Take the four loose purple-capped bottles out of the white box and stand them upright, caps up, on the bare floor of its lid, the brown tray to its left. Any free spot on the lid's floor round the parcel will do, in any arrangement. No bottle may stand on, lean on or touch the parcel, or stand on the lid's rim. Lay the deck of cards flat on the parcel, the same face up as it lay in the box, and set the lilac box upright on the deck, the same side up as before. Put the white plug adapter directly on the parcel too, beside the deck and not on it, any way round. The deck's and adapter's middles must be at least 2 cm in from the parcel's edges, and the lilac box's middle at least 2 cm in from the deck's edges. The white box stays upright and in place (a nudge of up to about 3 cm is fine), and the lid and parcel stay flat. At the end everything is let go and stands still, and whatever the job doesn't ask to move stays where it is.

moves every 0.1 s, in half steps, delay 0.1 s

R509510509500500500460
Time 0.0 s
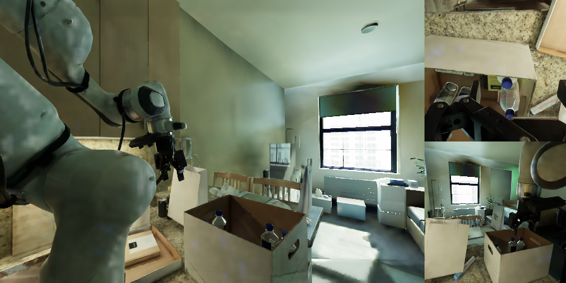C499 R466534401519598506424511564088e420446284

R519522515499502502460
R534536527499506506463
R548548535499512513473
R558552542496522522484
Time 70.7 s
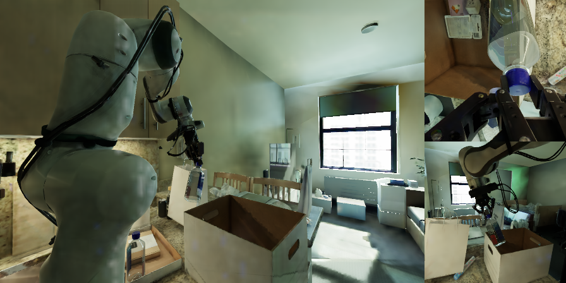C499 R483524455530594481436534569030e454439350

R399482513502478514490
R401484514504478515490
R400490516507478514490
R400494516509476513490
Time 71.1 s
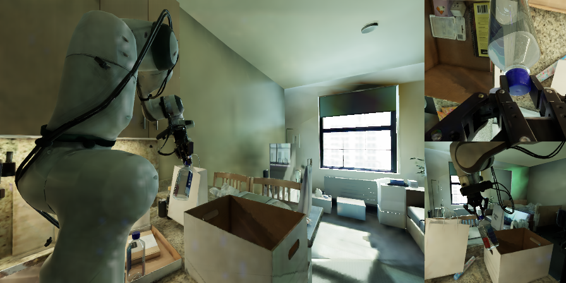C499 R468524459527595486429530564030e452438350

R403498515512476512490
R403506510513478510490
R404510507515478511490
R406512503516480509490
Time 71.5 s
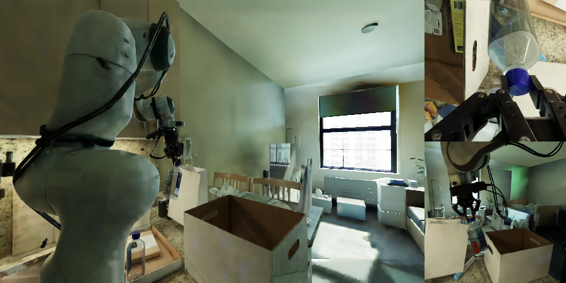C499 R456525465525597495423523559030e450438350

R407514501516480508490
R408516499517482506490
R410518498517484506490
R413520497518484504490
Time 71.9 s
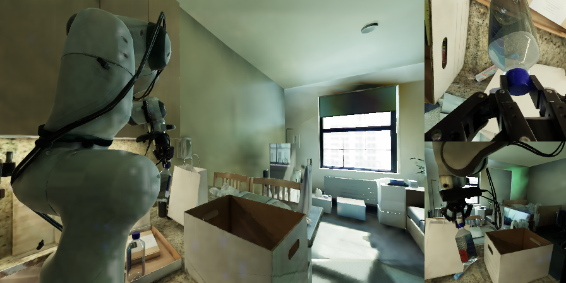C499 R440529469521598507416514552030e448438349

R415522498521484503490
R419522500521486503490
R419524498522486501490
R421524499521486498490
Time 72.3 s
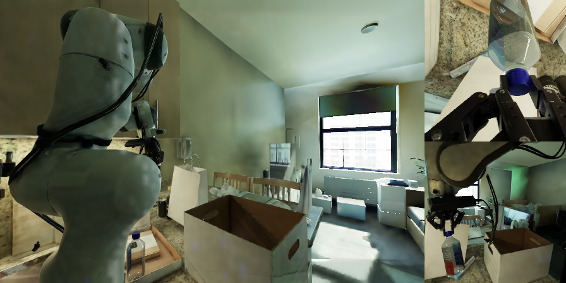C499 R426534472516597519411506546030e446438348

R423526500521486498490
R420528501521486498490
R418532502520484500490
R420534503520484500490
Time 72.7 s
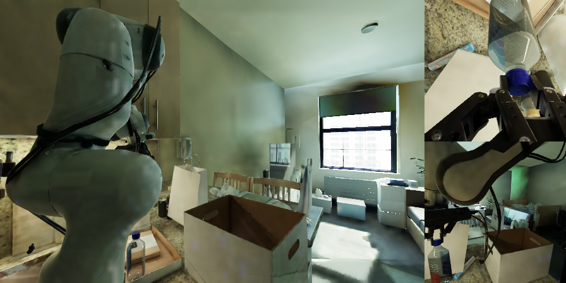C499 R413538474515594532408501540030e444438348

R418538502519486502490
R419540500517486501490
R419540500517486501490
R420540496515486500490
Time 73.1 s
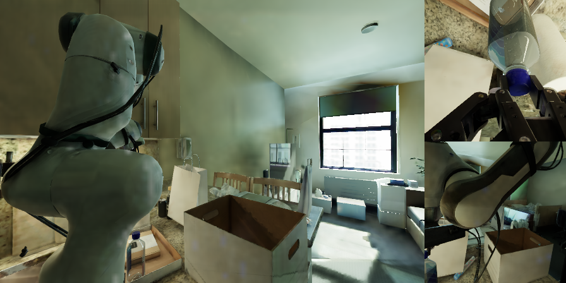C499 R400544474512590542405497532030e443439352

R419540494513484500490
R425538492512486497490
R424538487510486498490
R425538485508486497490
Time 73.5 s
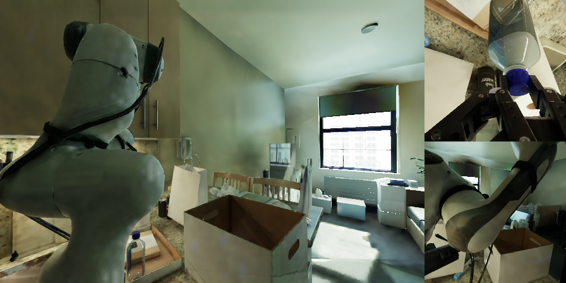C499 R387552473508586550403496524030e441442356

R425536485506484496490
R428540484504484495490
R431544483504486495490
R434546485503486497490
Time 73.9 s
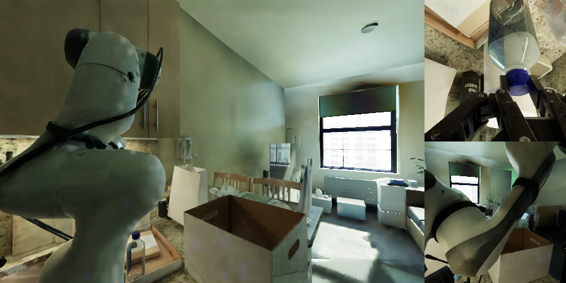C499 R377558469506585552401497516030e438444360

R442554487502488496490
R450562490500490496490
R457566493500490496490
R471574500500494496490
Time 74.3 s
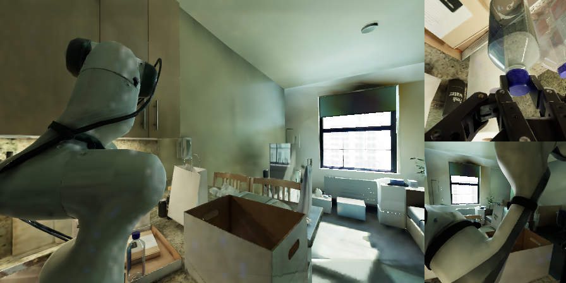C499 R366569463503585553400499508030e435448365

R483574508
R491566514
R496554518
R496532518
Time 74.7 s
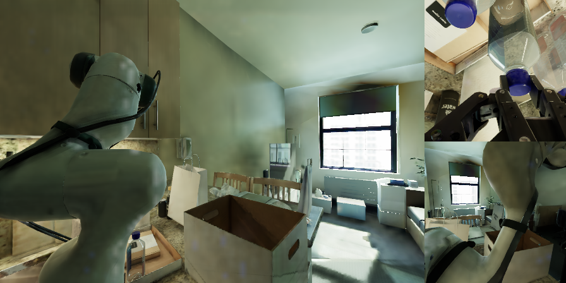C499 R364581461503585552400500506030e432454371

R494522517
R494516517
R495514515
R496512514
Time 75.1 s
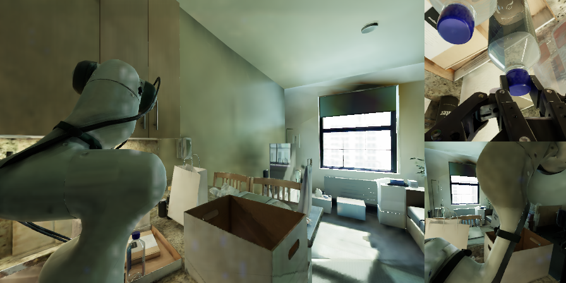C499 R364587462503586552400500506030e431457375

R496512514
R496504514
R496504514
R496504514
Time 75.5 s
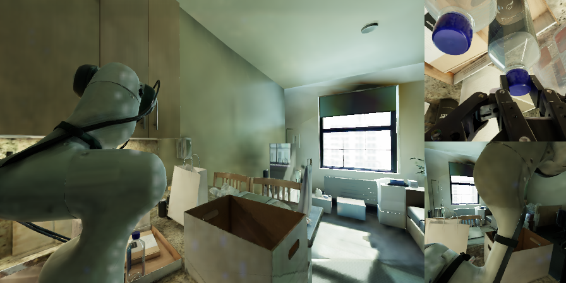C499 R364590462503586552400500506030e430459376

R496502514
R496500514
R499500513
R499500511
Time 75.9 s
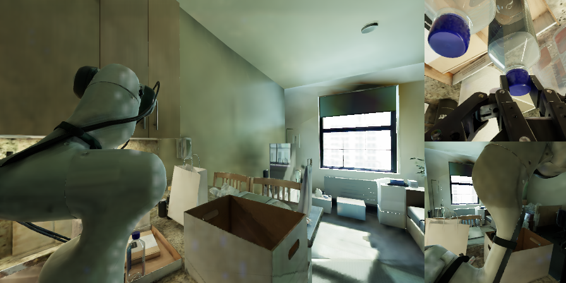C499 R363591462503585552400500506030e430459377

R499500511
R499500511
R499500511
R500500509
R499500506
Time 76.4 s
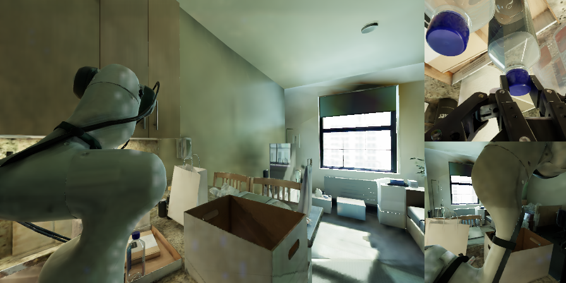C499 R363591463503585553400500506030e429460377

hold
hold
hold
hold
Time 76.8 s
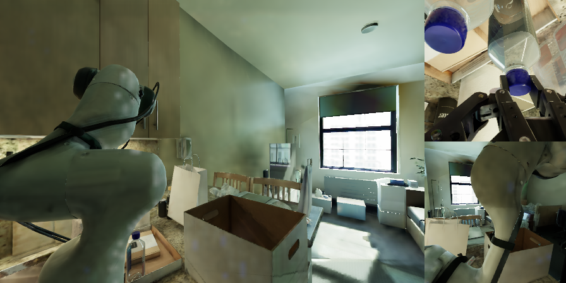C499 R363591464503585553400500506030e429460377

R501500498500500500519
R501500498500500500519
R501500498500500500519
R500500500500500500511
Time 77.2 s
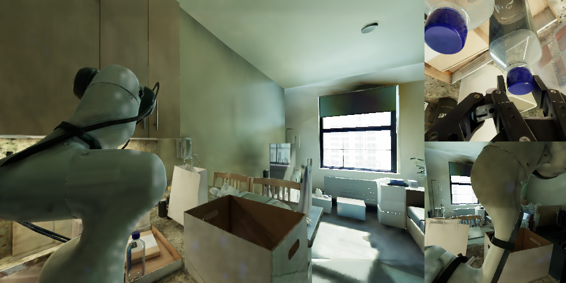C499 R363591464503585553400500506041e429460377

R500496500
R499494502
R499494502
R500494500
R501496498
R501496498
R501496498
R501496498
R503480497
R505466498
R520448496498502499500
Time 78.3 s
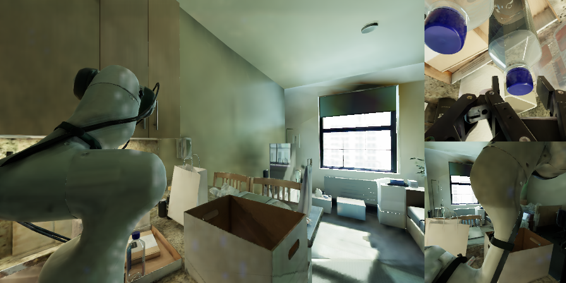C499 R363591464503585553400500506048e429460377

R533436491
R564432481492506498500
R590432476487508499500
R608442471486508498473
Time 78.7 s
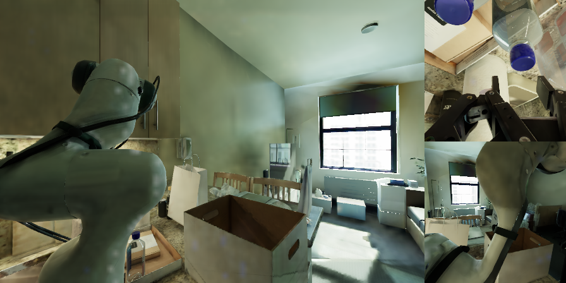C499 R365584466504584554400499509048e431456374

R614452469486506498473
R606462465486506498476
R601470463485506500487
R598472464487506500500
